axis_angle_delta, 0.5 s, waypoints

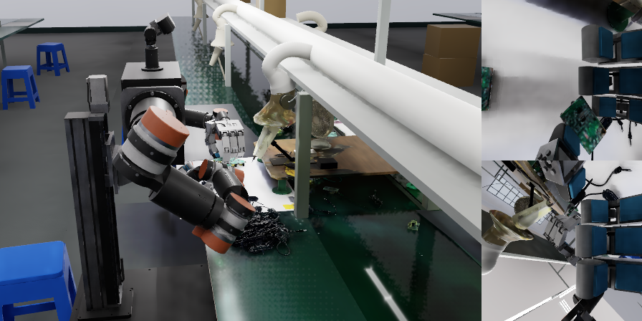R 171 59 108, 71 64 29, 66 -75 5, 0, tips -98 -73 130, -84 -88 118, -50 -87 91, -26 -102 86. L 252 295 85, -1 -3 -100, 57 -82 1, 8, tips -98 69 133, -96 110 133, -52 94 101, -26 107 91. Camera 42 -1768 838, 13 93 -34, 99 -14 0

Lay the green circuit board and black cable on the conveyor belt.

right position: 0.4 0.1 0.9; rotation: 0.57 -0.82 -0.11 6.1; thumb: 0.0 0.1 0.0; index: 0.0 0.0 0.0; middle: 0.0 0.0 0.0; ring: 0.0 0.0 0.0
left position: -0.4 -2.5 2.0; rotation: -0.64 0.55 -0.53 2.8; gripper: 0.7; thumb: 0.0 0.0 0.0; index: 0.0 0.0 0.0; middle: 0.0 0.0 -0.1; ring: 0.0 0.0 -0.1
